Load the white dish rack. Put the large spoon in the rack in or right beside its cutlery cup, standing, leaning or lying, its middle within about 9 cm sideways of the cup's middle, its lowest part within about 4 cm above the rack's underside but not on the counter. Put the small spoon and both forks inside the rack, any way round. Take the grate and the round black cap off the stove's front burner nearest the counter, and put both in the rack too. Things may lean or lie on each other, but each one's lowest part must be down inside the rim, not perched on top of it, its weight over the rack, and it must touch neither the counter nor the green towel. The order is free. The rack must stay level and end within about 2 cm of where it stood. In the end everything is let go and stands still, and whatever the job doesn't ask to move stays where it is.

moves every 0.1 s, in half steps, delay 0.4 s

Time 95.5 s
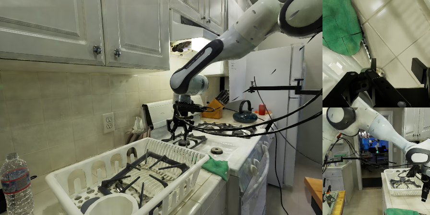C509 R521574440492599490402490481057e597461363

R495538552501478489500
R496538538502480490500
R498538531501482492500
R501534526501484492500
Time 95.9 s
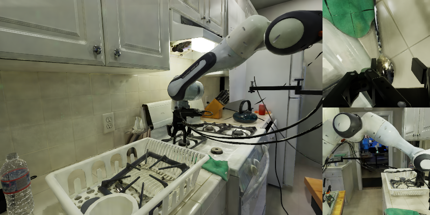C509 R521581449497599490406494468057e594470370

R504530523502486493500
R506526522502488493500
R506524519502488493500
R507522517502488493500
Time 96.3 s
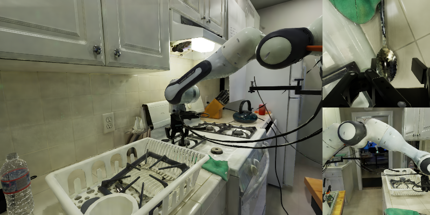C509 R520586454500599490408496461057e592478374

R507520517502490493500
R509516513502492493500
R509512511502492493500
R509508508502494493500
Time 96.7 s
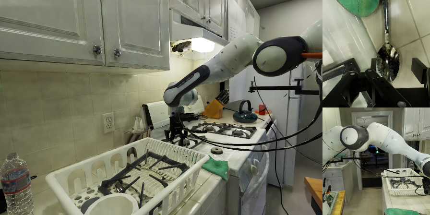C509 R519589456502599490409497458057e591483376

R511506506502494493500
R511504506502494496500
R511504506502494496500
R510504505502496496500
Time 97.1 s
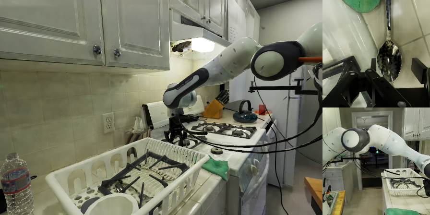C509 R519591457502599490410498456057e590486377

R507504502
hold
hold
hold
